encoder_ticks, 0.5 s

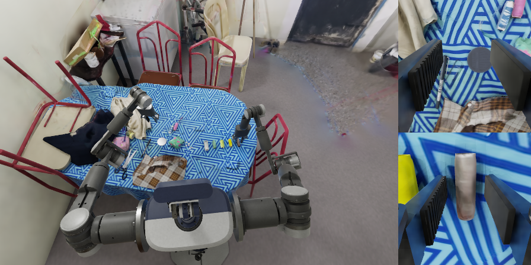R joints -55 71 76 -87 27 116 14, 519 -339 22, 0 1 -100, 0 -100 -1, 35. L joints -151 -90 140 -70 -41 105 -38, 637 207 194, 13 -3 -99, -21 -98 1, 43. Camera -100 -40 1322, 48 -3 -88, -9 -100 -2
1422,2860,2909,1063,2350,3370,2210,35,327,1020,3644,1250,1577,3246,1620,43

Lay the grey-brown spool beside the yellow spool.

1486,2862,2917,1033,2368,3473,2221,50,327,1020,3644,1250,1577,3246,1620,44
